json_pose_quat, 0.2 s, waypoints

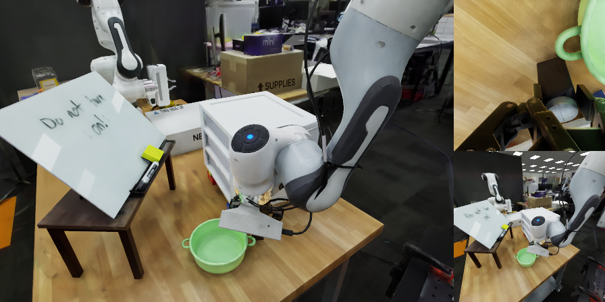R 527 99 61, 16 -28 -95, 89 46 1, 44. Camera 204 510 594, 63 -60 -49, -70 -71 -4
{"arm": {"position": [0.527, 0.099, 0.061], "rotation": [0.141, 0.511, 0.844, -0.080], "gripper": 0.044}}

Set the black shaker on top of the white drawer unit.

{"arm": {"position": [0.502, 0.083, 0.154], "rotation": [0.148, 0.506, 0.845, -0.089], "gripper": 0.004}}
